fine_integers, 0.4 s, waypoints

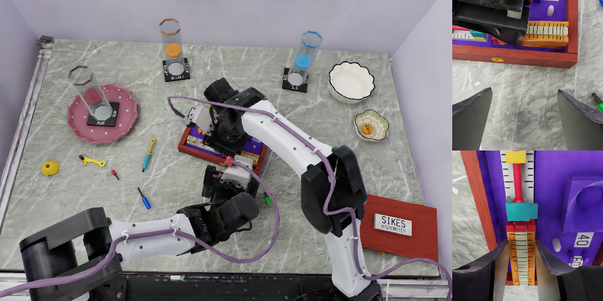R 362 -40 42, 6 18 -98, 94 -34 0, 28. L 271 -38 55, 86 -22 -46, -25 -97 0, 74. Camera 11 12 851, 40 -4 -92, 1 -100 5
36164,-4015,4161,-24672,-17375,-2425,2756,27090,-3774,5534,25630,-3222,15539,7417

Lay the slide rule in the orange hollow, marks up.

36135,-4009,3813,-24791,-17492,-2587,1360,27091,-3773,5535,25630,-3203,15568,7456
